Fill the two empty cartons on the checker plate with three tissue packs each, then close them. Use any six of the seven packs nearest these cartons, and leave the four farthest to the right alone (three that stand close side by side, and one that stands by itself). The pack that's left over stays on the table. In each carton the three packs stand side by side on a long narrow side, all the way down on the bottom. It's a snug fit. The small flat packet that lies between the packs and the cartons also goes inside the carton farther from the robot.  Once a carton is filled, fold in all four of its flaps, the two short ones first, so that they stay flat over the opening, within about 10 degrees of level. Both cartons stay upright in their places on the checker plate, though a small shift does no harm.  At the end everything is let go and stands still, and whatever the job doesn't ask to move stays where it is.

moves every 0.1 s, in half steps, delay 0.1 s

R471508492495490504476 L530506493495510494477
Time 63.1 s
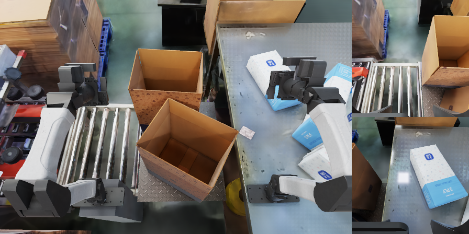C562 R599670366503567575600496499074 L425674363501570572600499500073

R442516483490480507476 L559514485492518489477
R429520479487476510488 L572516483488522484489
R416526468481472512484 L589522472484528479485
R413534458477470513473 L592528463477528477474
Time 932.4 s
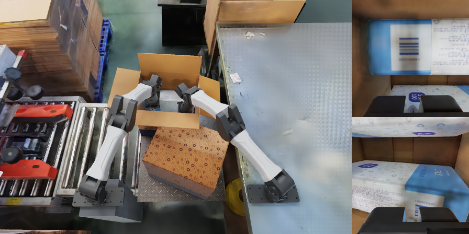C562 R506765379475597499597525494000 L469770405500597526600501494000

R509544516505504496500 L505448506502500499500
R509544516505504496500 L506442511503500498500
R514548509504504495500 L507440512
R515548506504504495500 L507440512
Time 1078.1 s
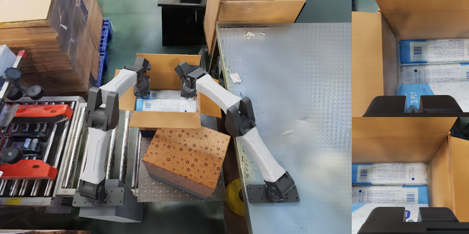C562 R513728402495588547600508496000 L460732402504595531600497496000

R536446481518502481500 L502516529479498496500
R541454459517502482500 L508518544491498494500
R528442461521500491500 L514514555508496491500
R531478451506498488500 L516504548516498488500
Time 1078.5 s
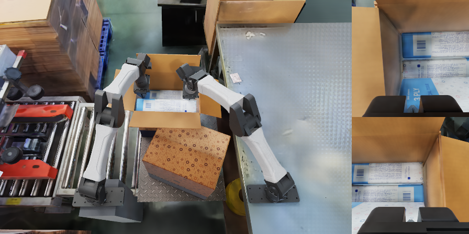C562 R517730398499588548600504495000 L459734403501598519600500496000

R531514449492496483500 L521498557523498487500
R537544442481494479500 L522498559523498487500
R549566425471494472500 L522498559523498487500
R562584410462494466500 L522498559523498487500
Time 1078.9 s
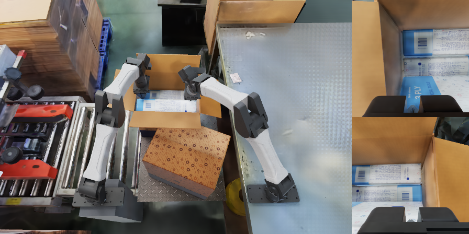C562 R519729397499586551600505495000 L459733402500598518600501496000

R562584410462494466500 L522502559523498487500
R569592415458494464500 L522504561525498486500
R574600422457494463500 L522504561525498486500
R574598422457494463500 L522502559523498487500
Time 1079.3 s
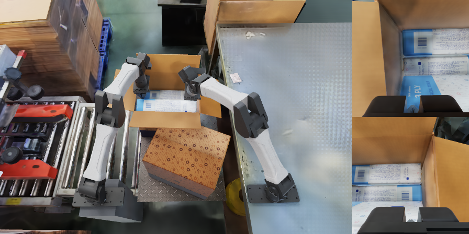C562 R519729397499586551600505495000 L459733402501598517600500496000

R572598420457494463500 L519500558524498489500
R573594417458494464500 L515498554523498490500
R571592428458494464500 L511494544520498493500
R574594442458494464500 L508494534516498495500
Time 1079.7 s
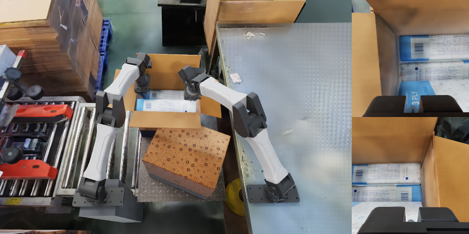C562 R519730397500587550600503495000 L461734406504597522600497496000

R571592451459494466500 L508494527513498498500
R566592458461494469500 L509492521510498497500
R559580455467496473500 L507496500
R552568453473496475500 L507498482500498500500
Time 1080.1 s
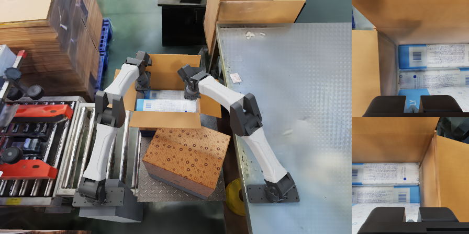C562 R520733399502589547600501495000 L462734410506596528600495496000

R553564460478498474500 L503498460493500500500
R553564467479498476500 L506476458493500500500
R553564467479498476500 L509452473
R553562467479498476500 L511444474
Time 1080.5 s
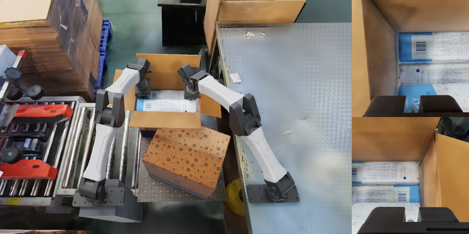C562 R520733399502589545600500495000 L460742404504598522600496497000

R553562467479498476500 L507450470
R551562469482498476500 L503454465497500500500
R551560469482498476500 L501456469
R550558470483498478500 L503456470496502501500
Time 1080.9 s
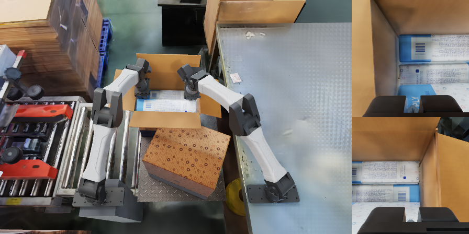C562 R520733399502589545600500495000 L460741404505597525600495498000

R545548471484498479500 L501450482504500502500
R538540471487498482500 L500446493511500502500
R536530475490498483500 L497424500512500503500
R533520480492498483500 L492402503510500503500
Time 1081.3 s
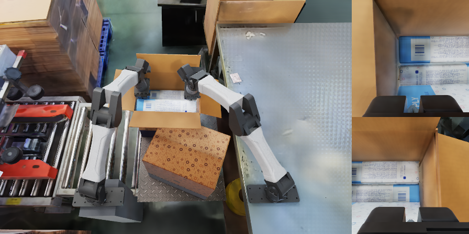C562 R520733399502589545600500495000 L460740405506596528600494497000

R532514483494498485500 L490388493514500502500
R530508487495498486500 L491380484518500501500
R532510489495498486500 L493404468517500502500
R530510487495498486500 L499438466514500502500
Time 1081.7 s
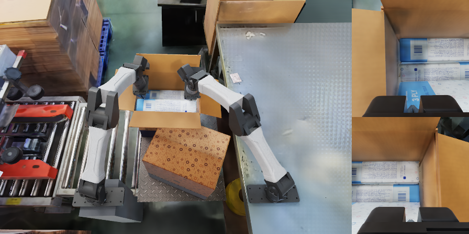C562 R520733399502589545600500495000 L459729402507595532600493497000

R528508487495498486500 L497490467504500505500
R528506487496498488500 L492528466495500506500
R523496490500498490500 L486534455484500509500
R518486494503498490500 L484536442478500511500
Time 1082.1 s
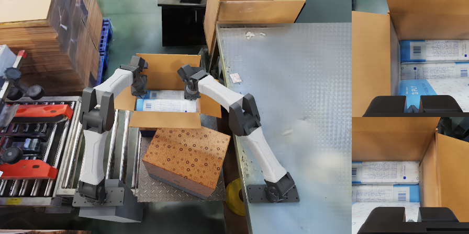C562 R520733399502589545600500495000 L459729401508593536600492497000

R514476495507498492500 L484530439477500513500
R512464496509500496500 L485528441477500513500
R509462488509500496500 L484526442477500513500
R508460481508500494500 L484526442477500513500
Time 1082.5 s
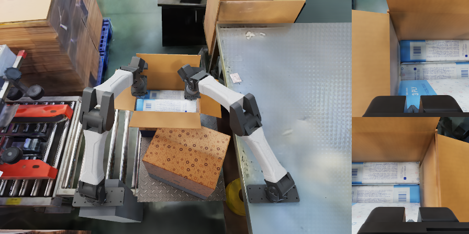C562 R520733399501588547600501495000 L459729401508593536600492497000

R508462471507498492500 L484526442476500511500
R510464460504498492500 L484526442476500511500
R511458459503498490500 L484526442477500510500
R511454459500498490500 L486524445478500511500
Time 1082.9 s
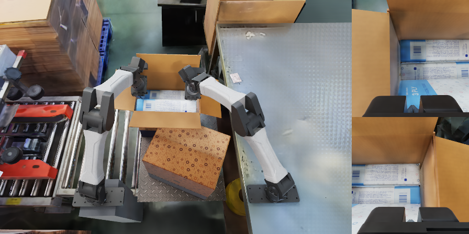C562 R520732399500586550600503495000 L459730401508593536600492497000

R511454459497498490500 L486522448480500510500
R513456460497498490500 L487516452482500509500
R511458462497498490500 L487510457483500508500
R511458464497498490500 L490506460485500506500
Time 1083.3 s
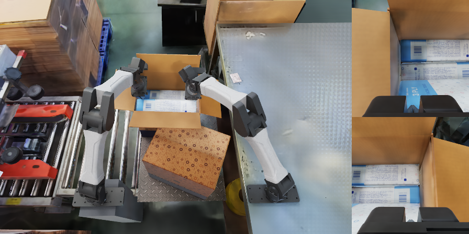C562 R520731398500586550600502495000 L459730401508593537600493497000

R511458464497498490500 L491500464488500507500
R510458467498498491500 L491500464488500507500
R510458467498498491500 L491500464488500507500
R510458467498498491500 L491500464488500507500
R510458467498498491500 L491500464488500507500
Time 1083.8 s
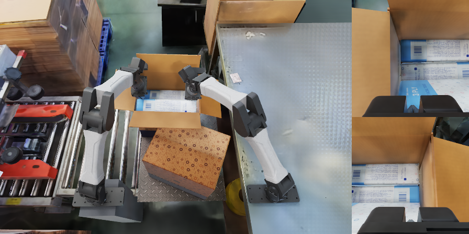C562 R520730398501586550600502495000 L459730401508593537600493497000

R510458467498498491500 L491500464486500505500
R508464471497498492500 L491502464486500505500
R506476478496498495500 L492502466486500505500
R506492491 L492502466486500505500
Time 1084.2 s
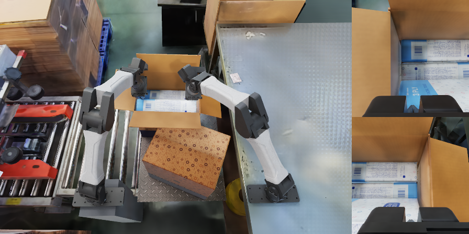C562 R521725392503588548600498497000 L459730401507593537600494498000

R506500515 L492502466485502504500
R505498529508504504500 L492502466485502504500
R499492531509504506500 L492502466485502504500
R499492531509504506500 L492502466485502504500
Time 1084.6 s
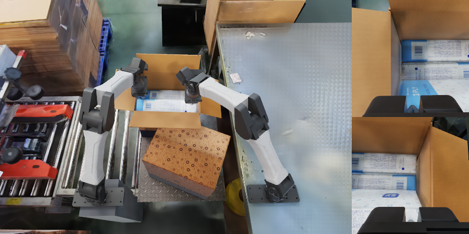C562 R521726389505589546600495498000 L459730401506593537600494498000

R497492530509502506500 L492502466485502504500
R492492526509502506500 L493502468485500504500
R490492520508500504500 L493502468485500504500
R490494513505500504500 L493502468485500504500
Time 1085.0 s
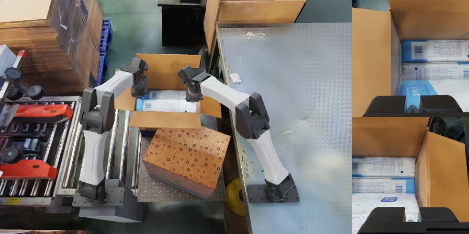C562 R522726392504588547600497497000 L459730400506593537600494498000

R493498508 L493502468485502504500
R497502502 L493502468485502504500
R500506497 L493502468485502504500
R502506496 L493502468485500504500
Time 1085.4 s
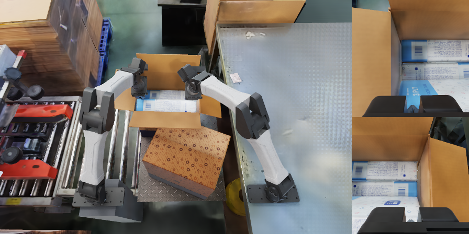C562 R521724394502587550600499496000 L459730400506593537600494498000

R500506497 L493502468485500504500
R500506497 L493502468485500504500
R502506496 L493502468485502504500
R504508495 L493502468485502504500
R504510495 L493502468485502504500
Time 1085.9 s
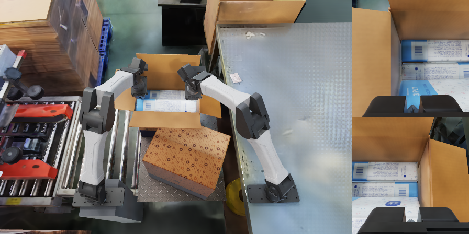C562 R520724394502587550600500496000 L459730400506593537600494498000

R504508495 L493502468485500504500
R504510495 L508502494485502496514
R504508495 L523502520484502492510
R504508495 L527504529484502489509
R505508496 L541512534487504480508
R505508496 L557508545495504466513
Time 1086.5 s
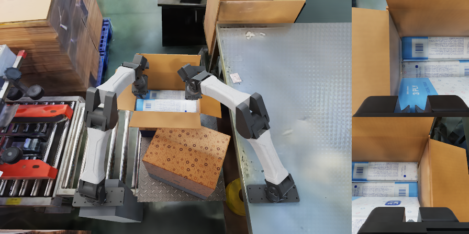C562 R520724394502587550600500496000 L460730401505596529600495498012

R504508495 L570506552499502456517
R504508495 L576502558504502449509
R504508495 L583498560508502444518
R505508496 L587498562508500438510
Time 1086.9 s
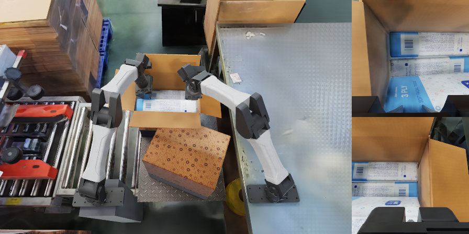C562 R520724394502587550600500496000 L466732402517597520599484497036

R504508495 L592508561510500434517
R505508496 L589518558510500434510
R502508496 L588518556512500433517
R503508498 L587522552513500435509
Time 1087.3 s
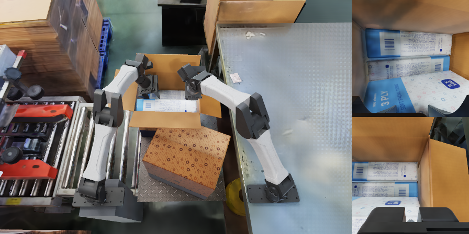C562 R520724394502587550600500496000 L474734403537591516593462500058

R503506498 L587528549513502435514
R503504498 L586534548513502438508
L591546541511504442505
L589552535509504446500
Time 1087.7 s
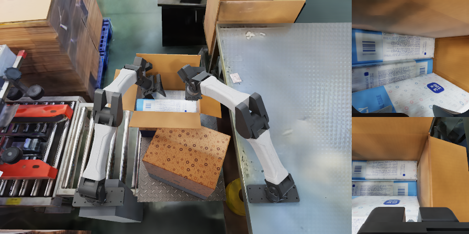C562 R521725393503587549600499496000 L481737405557581516582442502074

L590552530509504453500
L591548527511504459500
L593544523513504468500
L589540521512504473500
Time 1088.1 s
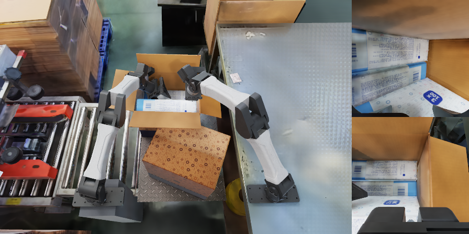C562 R521725393503587549600499496000 L489745407568571516572431504073

L579530518511504479500
L575524516510506480500
L569520515511506482500
L568518514510506483500
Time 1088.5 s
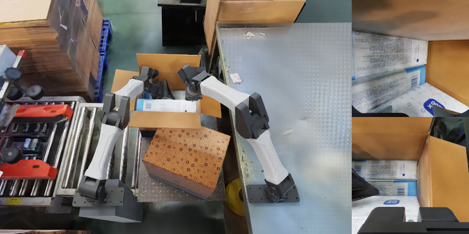C562 R521725393503587549600498496000 L494750408570570516570429504073

L562514513510504483500
L557510512511504484500
L550510513511504484500
L548514517512504483500
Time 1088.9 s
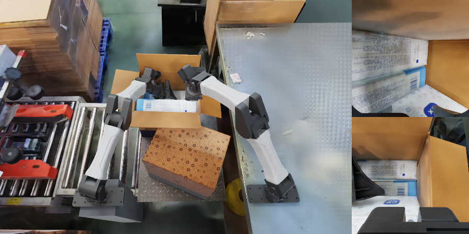C562 R521725393503587549600498496000 L497751408570570516570429505073

L546520518514504485500
L546518518514506485500
L542514516514506485500
L541512514512506486500
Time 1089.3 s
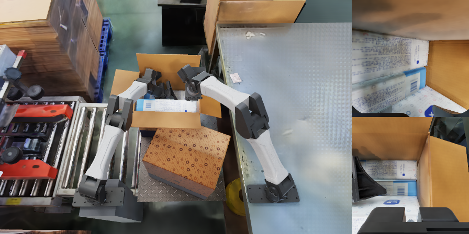C562 R521725393503587549600498496000 L498753408570569516570428504073

L537508512512506486500
L536506515512504486500
L535504513512504486500
L532502513512504486500
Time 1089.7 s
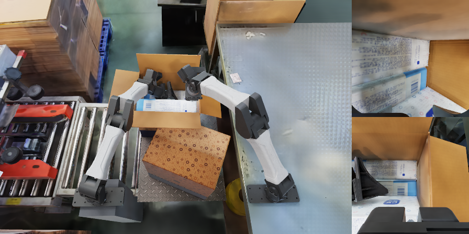C562 R521725393503587549600498496000 L498754408571569516569428504073

L528498511510504487500
L521494511510504490500
L514490512508502494500
L507488510506502495500
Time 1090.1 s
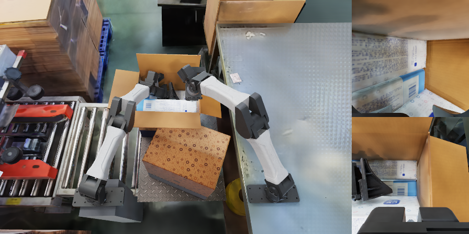C562 R521725393503587549600498496000 L502756408574565516566425501073

L503486510506500498500
L500486513
L498488511
L497488512
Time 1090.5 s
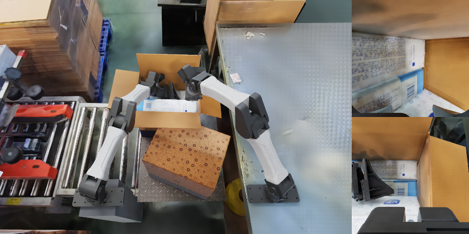C562 R521725393503587549600498496000 L503756408575564516565424501073

L497488512
L495488514
L494490512
L494490512
L494490512
L496490511
L496490511
L496490511
L496490511
L496490511
L496490508
L498492507
L498494504
